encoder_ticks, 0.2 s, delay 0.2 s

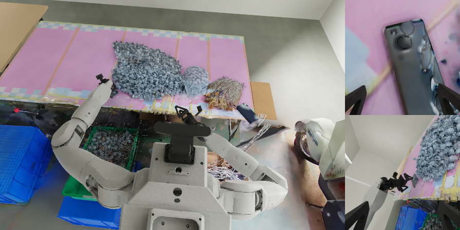R joints -22 -45 52 118 -111 9 -4, 534 15 178, 70 71 4, 30 -25 -92, 89. L joints 50 56 -57 -70 116 26 -57, 732 544 42, 43 35 -83, 64 -77 1, 89. Camera -165 14 1214, 54 3 -84, 9 -100 2
1793,1530,2644,3393,787,2150,1997,89,2620,2680,1398,1248,3365,2347,1398,89

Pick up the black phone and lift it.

1793,1530,2644,3393,787,2150,1997,90,2774,2612,1231,1414,3452,2281,1374,90
